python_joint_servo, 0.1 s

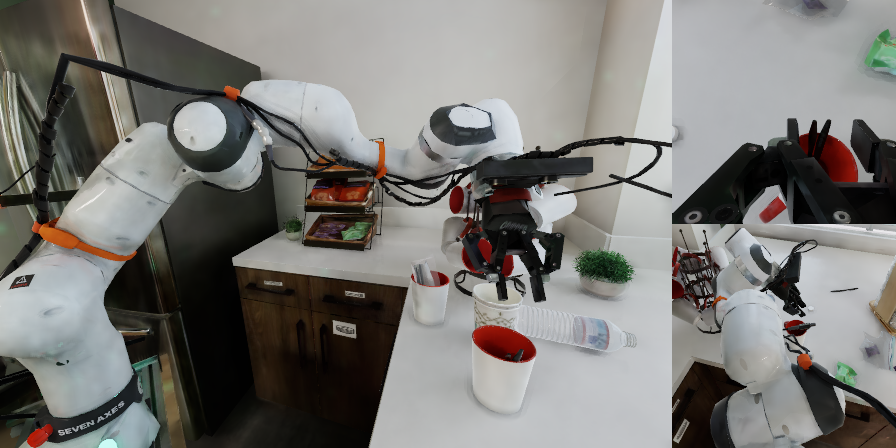R joints -5 42 -33 -64 -16 91 -73, 550 -428 208, -45 -43 -78, -68 73 -2, 44. Camera 130 -565 426, 56 79 -27, 81 -59 -5
arm.servo_j([-0.086, 0.727, -0.570, -1.112, -0.277, 1.587, -1.281])
arm.gripper.move(0.044)

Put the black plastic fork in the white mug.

arm.servo_j([-0.090, 0.715, -0.569, -1.096, -0.274, 1.552, -1.305])
arm.gripper.move(0.085)
